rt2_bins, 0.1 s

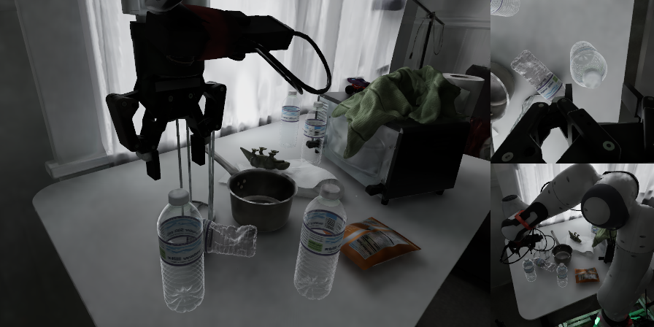R 442 331 238, 0 -1 -100, -6 100 -1, 60. Camera 120 491 412, 69 -58 -43, -63 -77 4

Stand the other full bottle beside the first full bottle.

0 128 128 127 128 128 128 79
